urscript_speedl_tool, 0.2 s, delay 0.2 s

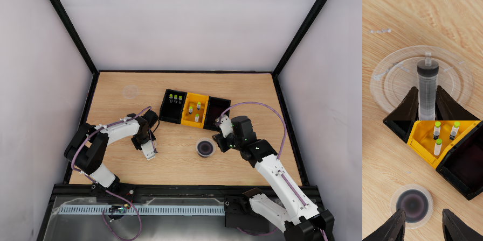R 161 774 363, -39 74 55, 83 1 56, 37. L -174 941 382, 0 100 0, -85 -1 -52, 15. Camera 968, 0 87 49, 100 0 0

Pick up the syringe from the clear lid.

speedl(in_tool([0.000, 0.000, 0.000, 0.00, 0.00, 0.00]), a=5) # right
rq_move(157) # right
speedl(in_tool([-0.003, -0.004, -0.009, 0.04, 0.00, -0.60]), a=5) # left
rq_move(255) # left
